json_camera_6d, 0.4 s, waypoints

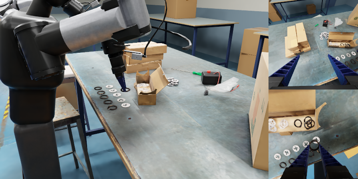R -39 -7 978, 31 88 36, 1 38 -92, 37. L -166 -315 1258, 80 50 32, 13 38 -92, 103. Camera 439, -1 -93 -38
{"right": {"position": [-0.039, -0.007, 0.978], "rotation": [0.952, -0.288, -0.106, 0.012, 0.380, -0.925], "gripper": 0.037}, "left": {"position": [-0.166, -0.315, 1.258], "rotation": [0.582, -0.778, -0.239, 0.132, 0.380, -0.916], "gripper": 0.103}}

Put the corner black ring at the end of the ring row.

{"right": {"position": [-0.069, 0.050, 0.908], "rotation": [0.959, -0.272, -0.082, 0.028, 0.377, -0.926], "gripper": 0.026}, "left": {"position": [-0.166, -0.315, 1.258], "rotation": [0.582, -0.778, -0.239, 0.132, 0.380, -0.916], "gripper": 0.103}}
